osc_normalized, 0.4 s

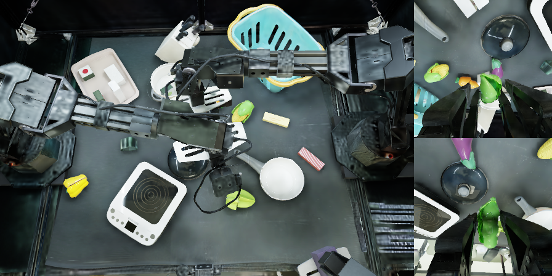R 12 4 138, -16 -5 -99, 26 -96 0, 30. L -20 -8 146, 28 8 -96, -30 95 -1, 50. Camera -267 -10 806, 36 0 -93, -2 -100 -1

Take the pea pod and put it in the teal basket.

[-0.002, 0.006, 0.000, 0.007, 0.000, -0.003, 1.00, -0.027, -0.009, 0.087, 0.001, 0.000, 0.001, -0.68]
